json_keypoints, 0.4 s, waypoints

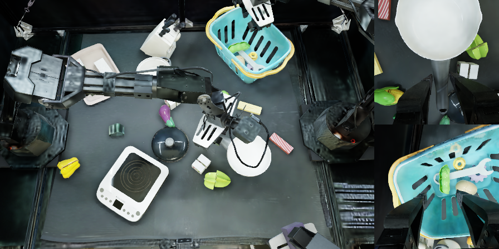R 324 -209 150, 20 -12 -97, -94 -30 -16, 44. L -41 -101 114, -19 -28 -94, -84 54 1, 26. Camera -267 -10 806, 36 0 -93, -2 -100 -1
{"right": {"points": [299.5, -195.0, 267.0, 353.9, -199.4, 155.5, 293.8, -218.7, 145.2]}, "left": {"points": [-17.6, -67.8, 227.3, -60.0, -88.9, 114.6, -21.4, -114.0, 114.2]}}

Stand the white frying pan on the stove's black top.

{"right": {"points": [299.5, -195.0, 266.8, 354.1, -199.4, 155.3, 293.7, -218.8, 145.0]}, "left": {"points": [-38.2, 91.1, 243.8, -69.7, 62.9, 131.0, -53.0, 51.9, 130.8]}}
